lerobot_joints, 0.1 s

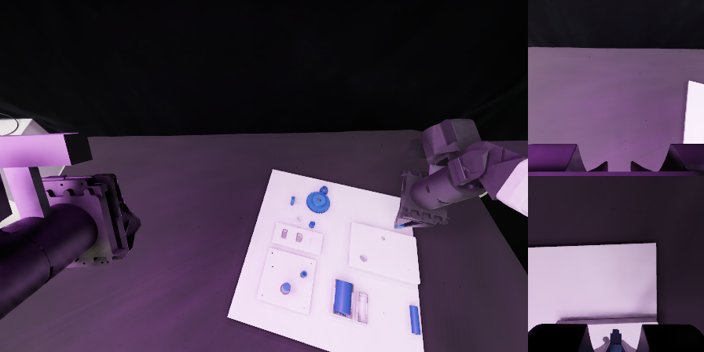R joints -2 109 85 -53 5 18, 371 -264 74, 23 -10 -97, -35 -94 1, 10. L joints -1 72 72 -42 -1 0, 335 248 232, 74 0 -67, 0 -100 0, 25. Camera 208 49 547, 54 -3 -84, -5 -100 0
{"right_j1.pos": -1.6, "right_j2.pos": 109.1, "right_j3.pos": 85.4, "right_j4.pos": -52.8, "right_j5.pos": 5.3, "right_j6.pos": 18.1, "right_grip.pos": 13, "left_j1.pos": -0.7, "left_j2.pos": 71.6, "left_j3.pos": 71.8, "left_j4.pos": -42.0, "left_j5.pos": -0.8, "left_j6.pos": -0.3, "left_grip.pos": 34}

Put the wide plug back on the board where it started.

{"right_j1.pos": -6.2, "right_j2.pos": 111.4, "right_j3.pos": 85.0, "right_j4.pos": -48.2, "right_j5.pos": 2.5, "right_j6.pos": 11.8, "right_grip.pos": 0, "left_j1.pos": -0.7, "left_j2.pos": 71.6, "left_j3.pos": 71.8, "left_j4.pos": -42.0, "left_j5.pos": -0.8, "left_j6.pos": -0.3, "left_grip.pos": 33}
